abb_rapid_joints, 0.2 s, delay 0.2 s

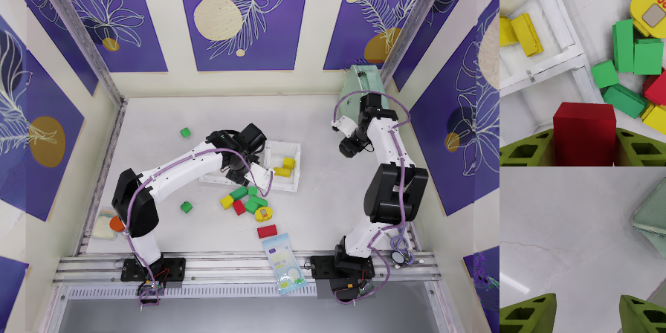R joints -9 99 84 -57 0 -50, 382 -372 136, 29 -5 -96, 63 -75 23, 41. L joints -50 103 92 -61 1 73, 265 -8 154, 19 -24 -95, -82 49 -29, 32. Camera -164 -11 946, 50 0 -86, -1 -100 -1
T_ROB_R: MoveAbsJ [-9.1,99.0,83.8,-57.2,0.1,-50.4], vmax, fine, tool0;
T_ROB_R: g_MoveTo 40.5;
T_ROB_L: MoveAbsJ [-49.9,103.3,92.4,-60.9,0.7,73.0], vmax, fine, tool0;
T_ROB_L: g_MoveTo 32.2;

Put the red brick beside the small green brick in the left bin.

T_ROB_R: g_MoveTo 40.4;
T_ROB_L: MoveAbsJ [-31.4,93.0,75.3,-39.7,-0.9,70.7], vmax, fine, tool0;
T_ROB_L: g_MoveTo 17.7;
